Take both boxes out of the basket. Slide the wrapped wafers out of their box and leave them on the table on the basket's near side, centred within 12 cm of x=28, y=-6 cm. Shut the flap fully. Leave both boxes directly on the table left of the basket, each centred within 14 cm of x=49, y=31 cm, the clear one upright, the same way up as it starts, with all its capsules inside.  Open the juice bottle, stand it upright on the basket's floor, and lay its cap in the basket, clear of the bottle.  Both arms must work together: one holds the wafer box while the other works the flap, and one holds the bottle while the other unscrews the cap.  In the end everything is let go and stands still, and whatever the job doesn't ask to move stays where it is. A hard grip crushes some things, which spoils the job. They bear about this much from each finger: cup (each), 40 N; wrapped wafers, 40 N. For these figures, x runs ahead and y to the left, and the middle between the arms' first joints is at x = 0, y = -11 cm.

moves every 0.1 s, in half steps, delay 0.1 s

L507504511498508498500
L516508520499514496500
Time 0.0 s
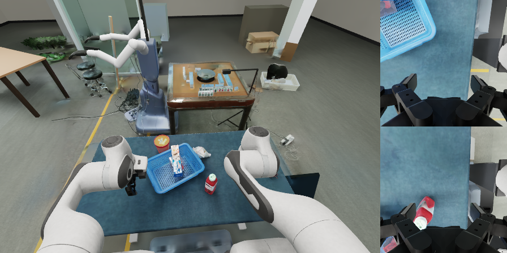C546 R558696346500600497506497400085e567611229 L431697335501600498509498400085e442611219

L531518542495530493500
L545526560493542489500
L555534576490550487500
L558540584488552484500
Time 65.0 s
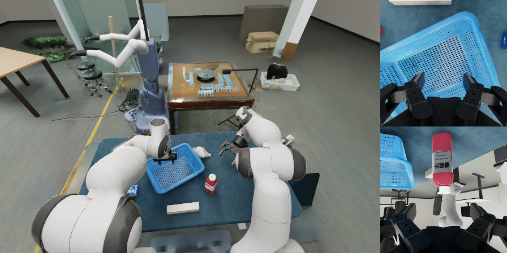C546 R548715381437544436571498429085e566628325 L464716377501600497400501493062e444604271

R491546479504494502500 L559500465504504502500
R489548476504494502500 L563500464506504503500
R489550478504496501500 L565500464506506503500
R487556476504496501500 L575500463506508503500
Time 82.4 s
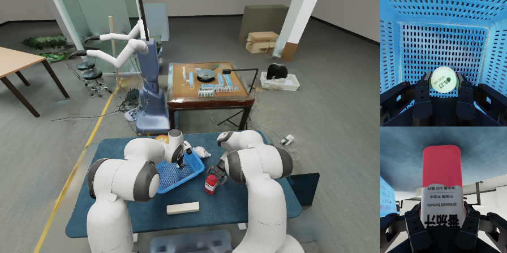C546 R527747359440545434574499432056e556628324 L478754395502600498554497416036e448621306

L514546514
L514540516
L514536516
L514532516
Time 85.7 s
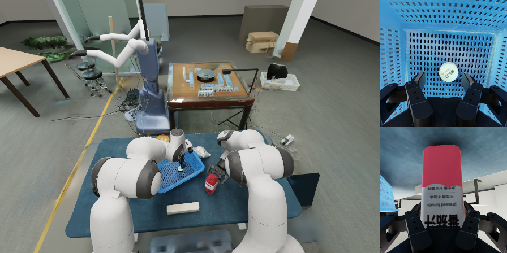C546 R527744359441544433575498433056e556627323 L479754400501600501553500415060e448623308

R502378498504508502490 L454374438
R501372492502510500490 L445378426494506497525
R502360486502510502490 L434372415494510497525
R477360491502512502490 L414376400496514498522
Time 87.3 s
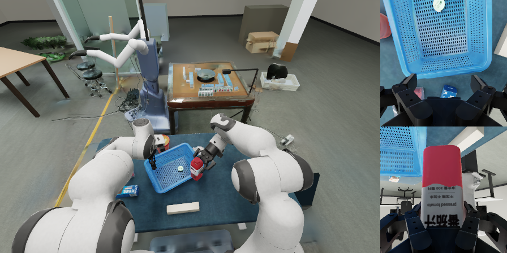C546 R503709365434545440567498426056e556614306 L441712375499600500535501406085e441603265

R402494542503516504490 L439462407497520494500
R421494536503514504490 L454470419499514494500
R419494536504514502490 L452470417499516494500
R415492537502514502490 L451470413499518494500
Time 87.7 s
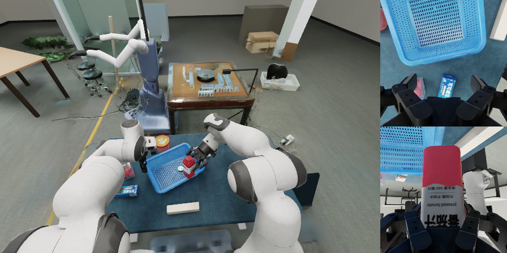C546 R492710368432545442564498423056e553615307 L432707369499600500529500404085e441602257

R404490542501516504490 L441468408499520494500
R421490536501514504490 L456474420499516496500
R417492536501514504490 L456474420501516496500
R412492539502516502490 L456474420499518496500
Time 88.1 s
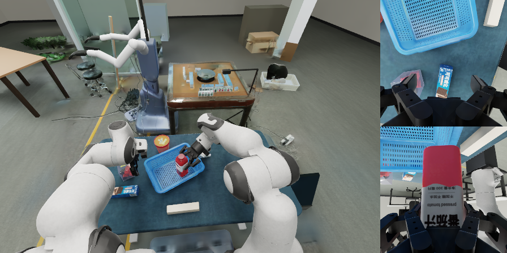C546 R482710371430545444562498421056e550617309 L424703362500600500523500403085e441602249

R402492544502516502490 L452474417499518496500
R393494545504516502490 L458478422499516496500
R389498544501516504490 L469482431500514498500
R393502545501516504490 L482488439500512498500
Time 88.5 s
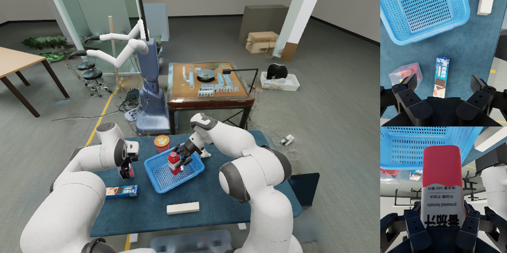C546 R471710374428545447559498419056e547618310 L417700357500600500518499402085e441603244

R406526542501516504490 L496496449498510498500
R418546540501514504490 L504500456499508496500
R435550536501512504490 L507502461499508496500
R454566530501510504490 L507504463499508496500
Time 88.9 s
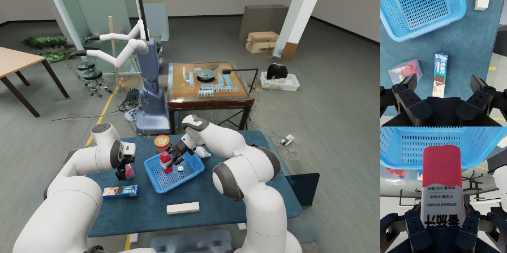C546 R458715378426545450555498417056e542623314 L414698354500600500515500401085e441603241

R468574528501510504490 L507504463499506496500
R477564525503508504490 L507504463499506496500
R481568522505508507490e492534531 L506502467499504496500
R481566520507508507490e494534529 L505498476
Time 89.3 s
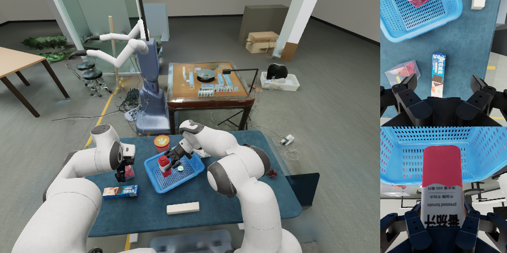C546 R455727379426545450554496416056e539629319 L414699351500600499513499401085e441604239

R483560520507508507490 L506498489
R485550520505506507490 L504498497
R487540521505506507490 L504500502
R487528523507506509490 L503502506
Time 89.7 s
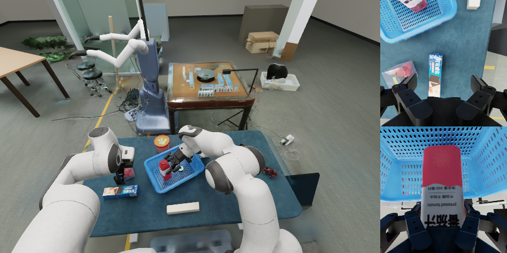C546 R454738379426546450554496416056e537634323 L414698349501600499512499401085e442605236

R485520522507508509490 L503502506
R485514520507508507490 L501502506
R485510520505508507490 L501502506
R486504518505508507490 L499502506
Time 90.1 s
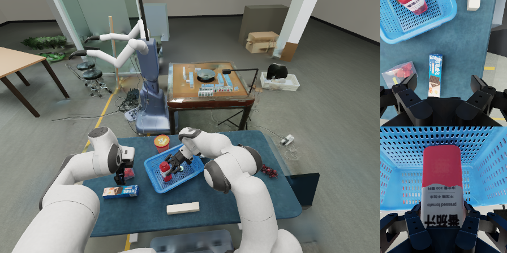C546 R454743379426545450554496416056e537637326 L414698349502600500513499401085e442605236

R488504519507506507490 L499502506
R488506519507506507490 L499502506
R488510519507508507490 L499500506
R488506519505508507490 L499498506
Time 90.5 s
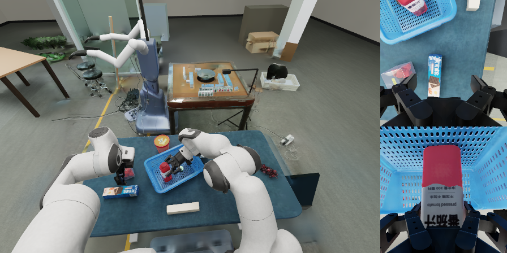C546 R454745379426545450554496416056e536638326 L415699348502600499513499401085e442604236

R488500519505508507490 L499496506
R488498519505506507490 L499496506
R488498517505506507490 L499496504
R488498517505506507490
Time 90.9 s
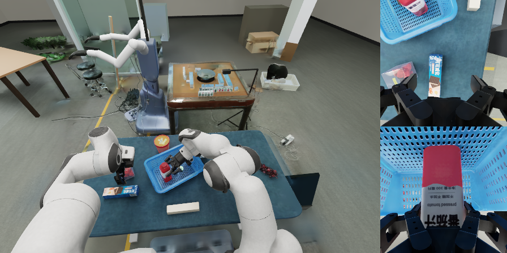C546 R454746379426545450554496416056e536638327 L414699349502600499513499401085e442604237

R490498517505506505490
R492498515505506505490
R495498509504504502490
R497498506
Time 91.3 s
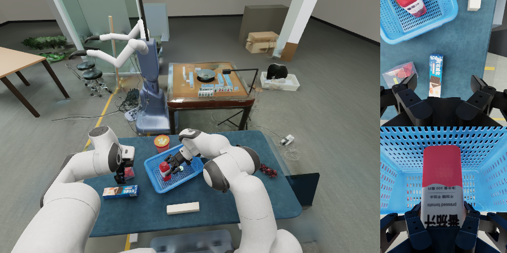C546 R453746381424544453552499415056e536639327 L414698349502600499513499401085e442604237

hold
hold
hold
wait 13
R498496498500500500530
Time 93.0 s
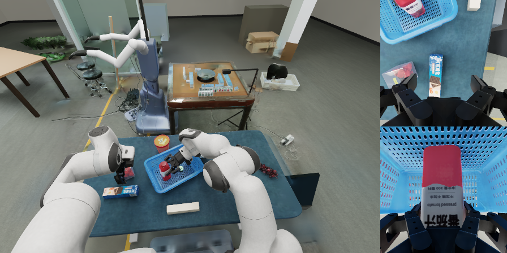C546 R453746382423544454552500414056e536639327 L414698349502600499513499401085e442604237

R499496496500500500530
R499496496500500500530
R501498496500500500522
R502504496500500498514
